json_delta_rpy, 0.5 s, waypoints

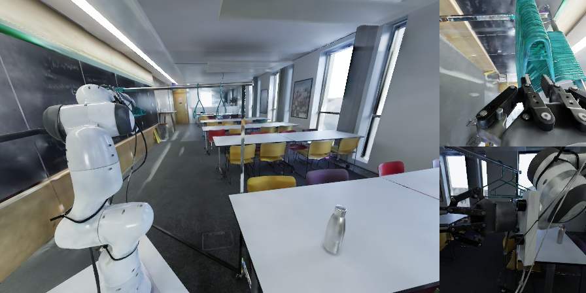R 733 -267 646, 99 -11 7, -7 -5 100, 24. Camera -514 35 732, 65 -70 -28, -74 -67 -3

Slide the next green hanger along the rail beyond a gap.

{"arm": {"position": {"x": 55.9, "y": 28.6, "z": -2.8}, "rotation": {"roll": -0.1, "pitch": 0.0, "yaw": 0.0}, "grip": 0.28}}
